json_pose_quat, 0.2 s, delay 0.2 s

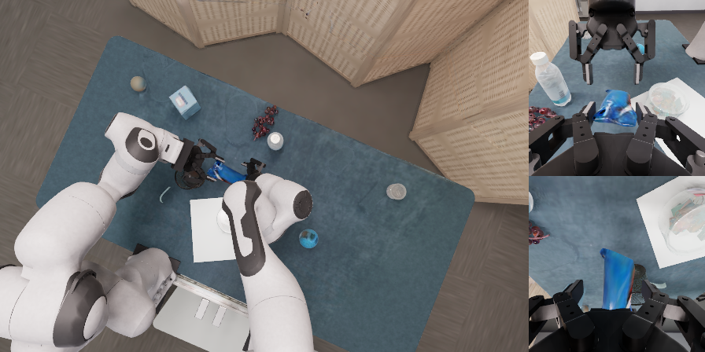R 424 75 154, 1 58 -82, -100 2 -1, 79. L 419 153 170, -1 -82 -58, -100 2 -1, 54. Camera 412 -11 1200, 5 1 -100, 39 -92 1
{"right": {"position": [0.424, 0.075, 0.154], "rotation": [0.217, -0.669, 0.679, 0.210], "gripper": 0.079}, "left": {"position": [0.419, 0.153, 0.170], "rotation": [0.324, 0.619, -0.638, 0.325], "gripper": 0.054}}

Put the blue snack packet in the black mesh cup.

{"right": {"position": [0.439, 0.017, 0.157], "rotation": [0.192, -0.676, 0.684, 0.195], "gripper": 0.078}, "left": {"position": [0.413, 0.174, 0.193], "rotation": [0.283, 0.555, -0.736, 0.265], "gripper": 0.014}}
